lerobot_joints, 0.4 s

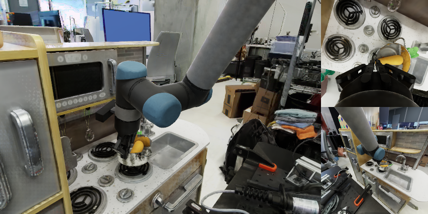R joints -187 -43 104 -163 -92 -28, 664 39 95, 21 -7 -98, 34 -93 14, 6. Camera 223 390 473, 60 -71 -36, -75 -66 4
{"j1.pos": -187.4, "j2.pos": -43.2, "j3.pos": 103.7, "j4.pos": -163.0, "j5.pos": -92.4, "j6.pos": -28.3, "grip.pos": 7}

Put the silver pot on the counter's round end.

{"j1.pos": -202.3, "j2.pos": -44.3, "j3.pos": 104.2, "j4.pos": -162.5, "j5.pos": -89.3, "j6.pos": -42.3, "grip.pos": 0}
